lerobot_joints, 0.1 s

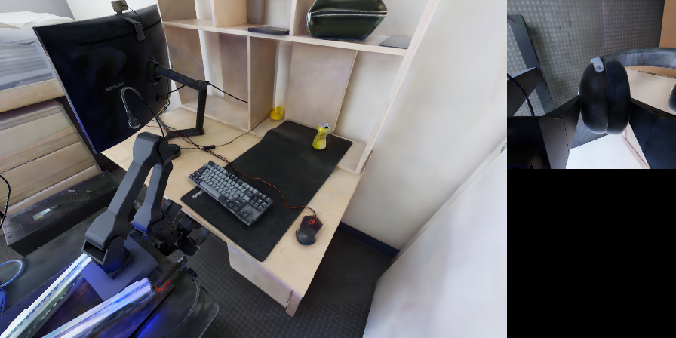R joints 9 146 15 59 3 -73, 196 19 -159, 31 -1 -95, 94 -15 31, 45. Camera -6 -467 618, 63 42 -65, 56 -83 0
{"j1.pos": 8.8, "j2.pos": 145.8, "j3.pos": 14.8, "j4.pos": 58.9, "j5.pos": 3.3, "j6.pos": -73.0, "grip.pos": 52}

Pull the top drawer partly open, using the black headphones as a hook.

{"j1.pos": 3.7, "j2.pos": 147.6, "j3.pos": 16.3, "j4.pos": 62.9, "j5.pos": 1.7, "j6.pos": -87.8, "grip.pos": 2}
